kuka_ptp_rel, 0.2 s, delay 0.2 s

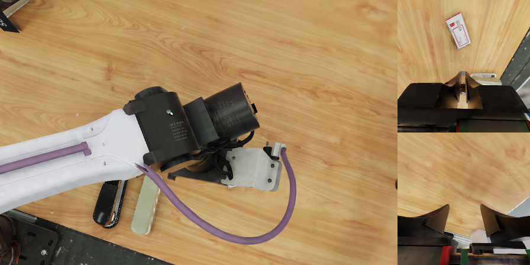R joints -7 91 64 -46 -12 -33, 310 -329 82, 30 16 -94, 47 -88 0, 82. L joints -49 104 76 -48 13 33, 218 23 72, -2 -32 -95, -99 -10 6, 11. Camera 155 -3 759, 16 6 -99, 32 -95 0

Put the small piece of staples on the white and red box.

R: GRIP(82.1)
L: PTP_REL {A1 -1.86, A2 3.56, A3 4.17, A4 -0.03, A5 -0.88, A6 -2.95}
L: GRIP(0.0)
